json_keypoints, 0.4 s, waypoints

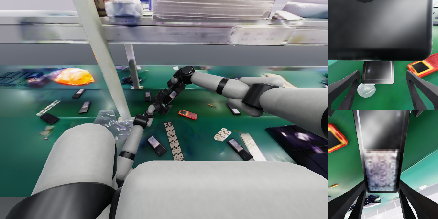R 650 -26 135, 38 -12 -92, 68 71 19, 52. L 582 40 96, 72 -64 -25, -69 -70 -17, 80. Base. Camera 65 59 566, 69 0 -72, 0 -100 1
{"right": {"points": [603.9, -11.8, 245.1, 625.4, -51.5, 128.3, 674.2, -0.3, 142.1]}, "left": {"points": [495.1, 117.1, 125.8, 547.3, 4.5, 86.8, 616.3, 75.1, 104.2]}, "base": [0.0, 0.0, 0.000]}

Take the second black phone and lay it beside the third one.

{"right": {"points": [603.3, -13.8, 244.2, 630.7, -46.8, 129.0, 667.0, -8.9, 139.2]}, "left": {"points": [496.6, 117.9, 125.9, 548.2, 4.8, 86.7, 618.2, 76.3, 104.3]}, "base": [-0.4, -0.1, 0.000]}
